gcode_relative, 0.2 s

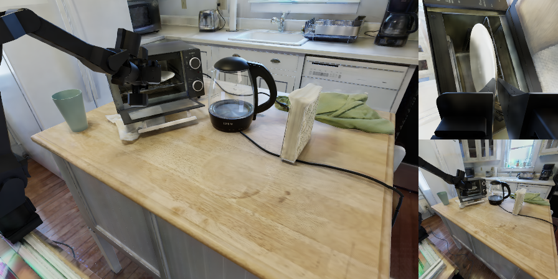R 514 78 134, 78 38 -50, -45 -22 -87, 1. Camera -66 -533 408, 71 44 -55, 50 -86 -3

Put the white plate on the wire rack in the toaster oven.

G91 G1 X11.3 Y19.1 Z-8.7 A0.0 B0.1 C2.1 S0.0
